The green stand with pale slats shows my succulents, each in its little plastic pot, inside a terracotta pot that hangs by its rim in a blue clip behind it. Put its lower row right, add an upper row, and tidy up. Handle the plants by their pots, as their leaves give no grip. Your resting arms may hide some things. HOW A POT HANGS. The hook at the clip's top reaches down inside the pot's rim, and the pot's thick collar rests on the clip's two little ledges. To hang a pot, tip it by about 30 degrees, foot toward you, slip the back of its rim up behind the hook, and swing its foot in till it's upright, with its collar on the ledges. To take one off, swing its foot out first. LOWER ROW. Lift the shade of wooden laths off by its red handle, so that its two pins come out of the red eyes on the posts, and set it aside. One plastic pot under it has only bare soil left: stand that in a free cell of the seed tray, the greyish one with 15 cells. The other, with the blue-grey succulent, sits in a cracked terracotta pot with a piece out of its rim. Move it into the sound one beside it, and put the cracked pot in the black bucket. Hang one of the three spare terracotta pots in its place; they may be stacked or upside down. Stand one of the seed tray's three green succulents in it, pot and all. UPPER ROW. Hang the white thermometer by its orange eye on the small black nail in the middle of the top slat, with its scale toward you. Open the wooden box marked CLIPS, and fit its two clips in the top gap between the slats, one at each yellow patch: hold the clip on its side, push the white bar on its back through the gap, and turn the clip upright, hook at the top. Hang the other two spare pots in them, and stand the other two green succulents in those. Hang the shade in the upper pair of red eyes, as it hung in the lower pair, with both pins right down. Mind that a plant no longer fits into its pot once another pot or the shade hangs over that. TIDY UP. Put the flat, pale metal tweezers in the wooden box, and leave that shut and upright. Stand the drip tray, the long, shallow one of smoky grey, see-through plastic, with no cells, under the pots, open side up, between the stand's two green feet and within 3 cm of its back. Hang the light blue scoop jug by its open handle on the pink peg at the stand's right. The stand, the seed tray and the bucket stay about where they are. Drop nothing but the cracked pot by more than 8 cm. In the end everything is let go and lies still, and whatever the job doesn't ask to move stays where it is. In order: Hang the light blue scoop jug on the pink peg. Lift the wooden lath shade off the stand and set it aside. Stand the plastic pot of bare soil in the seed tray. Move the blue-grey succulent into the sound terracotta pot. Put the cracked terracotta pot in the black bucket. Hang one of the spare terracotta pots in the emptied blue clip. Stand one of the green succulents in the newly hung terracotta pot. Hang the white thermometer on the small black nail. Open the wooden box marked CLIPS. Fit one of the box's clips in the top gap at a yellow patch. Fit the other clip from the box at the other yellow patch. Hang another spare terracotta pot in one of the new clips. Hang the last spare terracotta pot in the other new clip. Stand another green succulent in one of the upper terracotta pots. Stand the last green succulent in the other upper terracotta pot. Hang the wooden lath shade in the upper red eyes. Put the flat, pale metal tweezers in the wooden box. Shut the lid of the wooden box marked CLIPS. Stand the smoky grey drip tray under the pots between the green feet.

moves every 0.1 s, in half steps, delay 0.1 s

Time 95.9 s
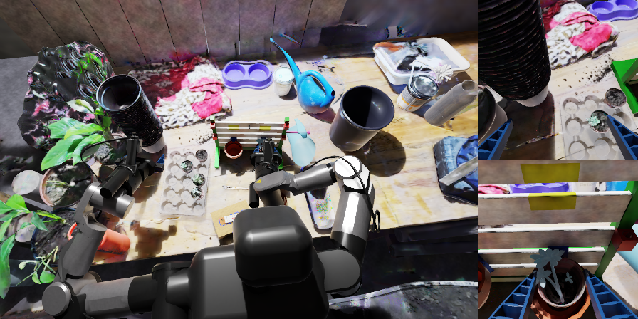C567 R527755376502550586600500497054e584693320 L418727357510560580599502486101e389699242

R498502500500502502515
R500500500500500500513
hold
hold
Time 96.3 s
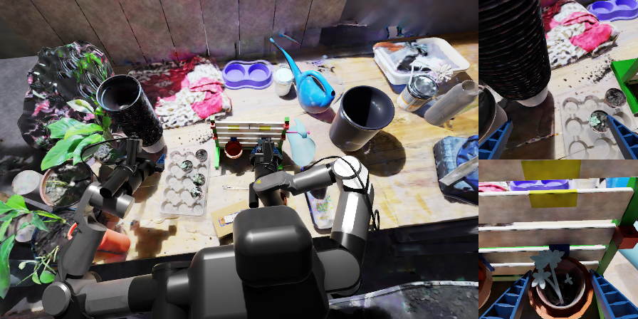C567 R527755376502550586600500497067e584693320 L418727357510560580599502486101e389699242

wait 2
R502484474
R499468446
R493444450486506497500
R491426467473512494500
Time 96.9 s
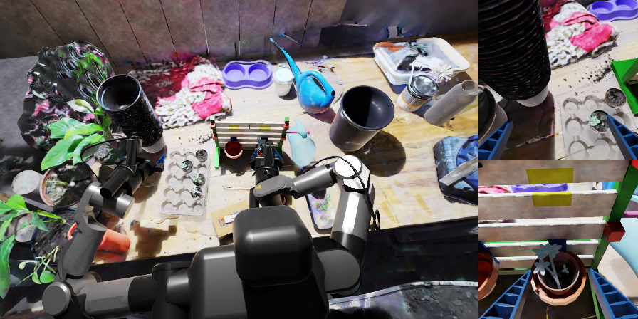C567 R528752369504553585600499496067e584691320 L418727357510560580599502486101e389699242

R464412501476502506500
R444420521477490516500e503426494
R432462524501472528500e537470489
R423496519526458540500
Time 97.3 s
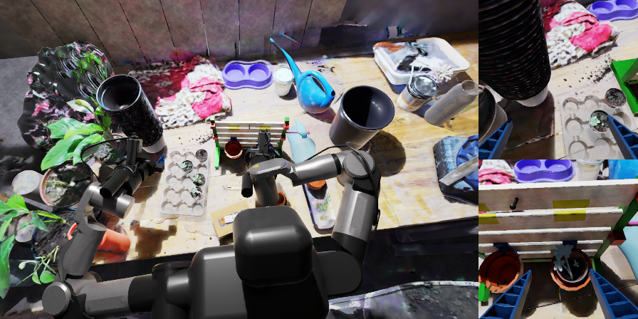C567 R519738369497565576600504500067e584681320 L418727357510560580599502486101e389699242

R425552493531460531500
R425570489534470525500
R424586479536498503500
R442598475537530483500
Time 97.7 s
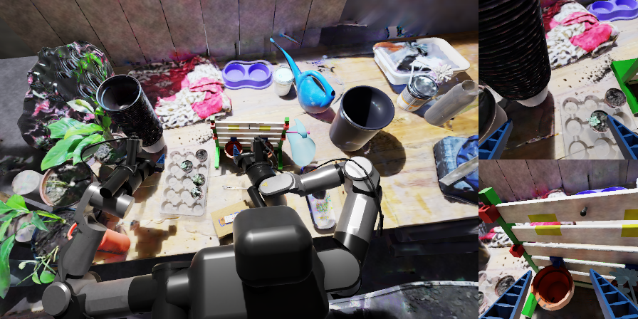C567 R504740371466541585594522527067e589691319 L418727357510560580599502486101e389699242

R441586467532544475530
R455576470528552471530e307622435
R472542480514530483518e391574448
R489522485502510496500
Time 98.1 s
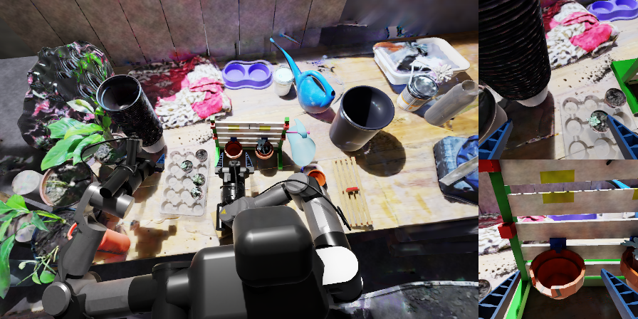C567 R494757368500520598600501499095e552717314 L418727357510560580599502486101e389699242

R504500502
hold
hold
hold
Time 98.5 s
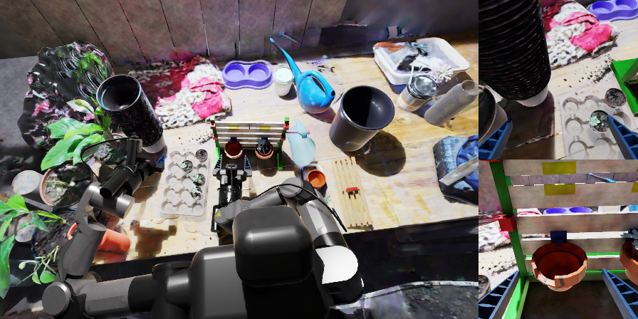C567 R494758367504519598600500496096e549720312 L418727357510560580599502486101e389699242

R500506520
R502512542498498500500
R504510544
R507504535
R503504530e510512495
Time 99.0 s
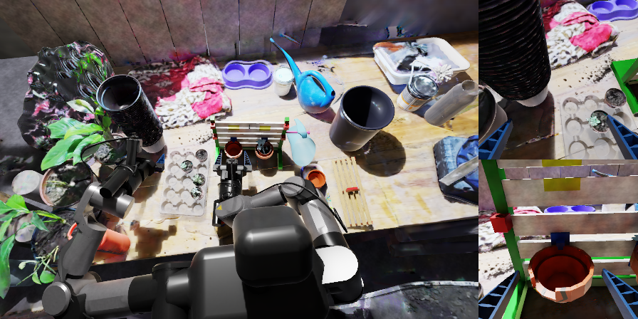C567 R494760373502520598600500498096e550719313 L418727357510560580599502486101e389699242

R505504530e510514495
R508508517500502500460
R505502508500502498460
R502500502500500500460
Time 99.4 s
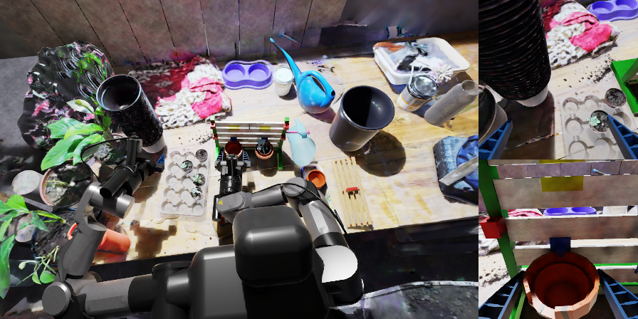C567 R494761377502520598600500497084e551721312 L418727357510560580599502486101e389699242

R502500500500500500460
R502500502500500500460
R502500502500500500460
hold
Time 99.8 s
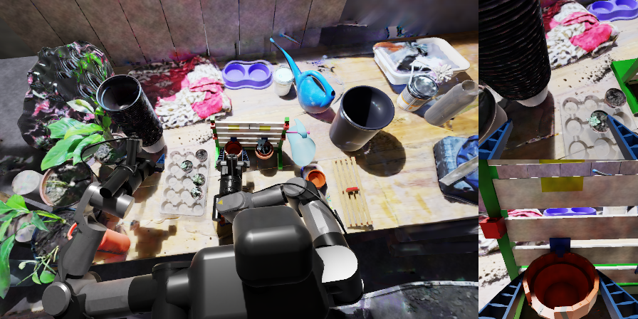C567 R494760378503520598600500497077e551721312 L418727357510560580599502486101e389699242

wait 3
R500496500494500501490
R500492500488500499490
R500490502478500500490
R498490502472500503490
R498488502470500503490
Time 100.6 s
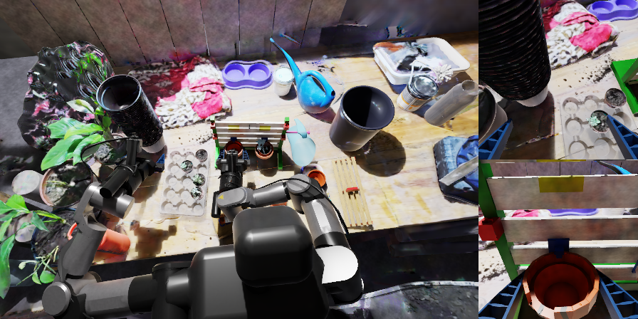C567 R495760378503531595600499497077e553718314 L418727357510560580599502486101e389699242

R498488500470500503490
R498488500470500503490
R496488500468500503490
R496492502472500503490
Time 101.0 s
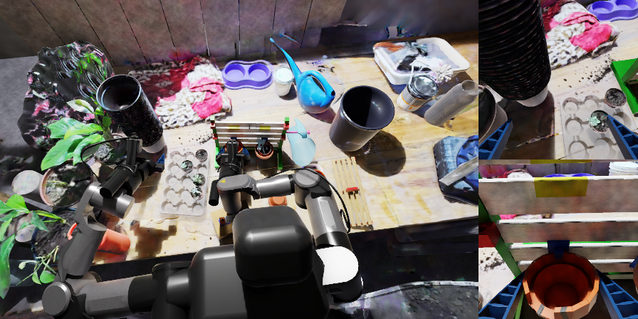C567 R495758378503549587600499497077e556713317 L418727357510560580599502486101e389699242

R498496502476500502490
R500498502480500502490
R498500502482500502490
R498504498488500501490
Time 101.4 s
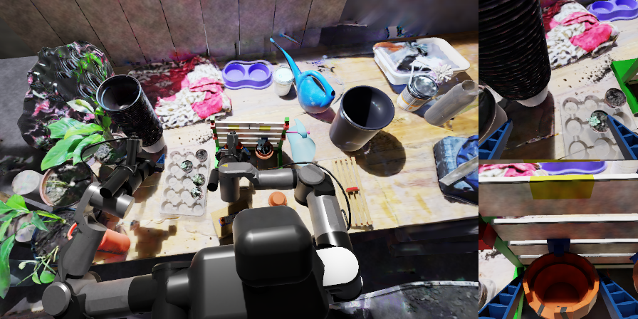C567 R495759377502566575600500498077e557709318 L418727357510560580599502486101e389699242

R498508496
R499512486
R498514478
R499508470e500492504
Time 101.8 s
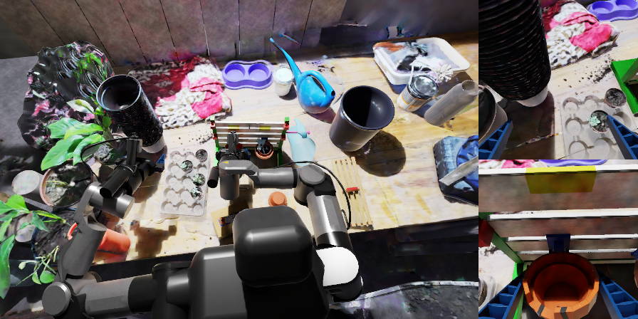C567 R495760376502568573600500497077e557709319 L418727357510560580599502486101e389699242

R499502466e503486506
R535462471500490500490
R568430474502484500490
R587410480504484502490
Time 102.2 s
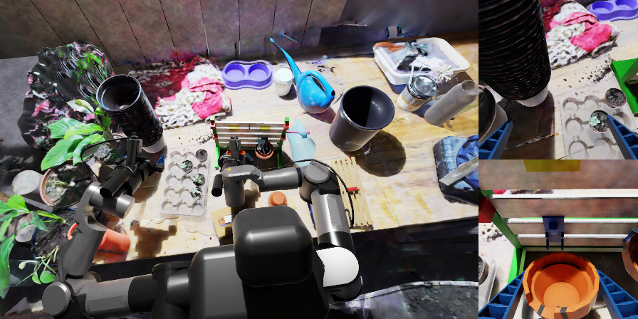C567 R499757370499569573600500502077e564706320 L418727357510560580599502486101e389699242

R582414474502482502490
R585414482502484502490e617428487
R587414486502486502490e616420475
R588408498502490500490
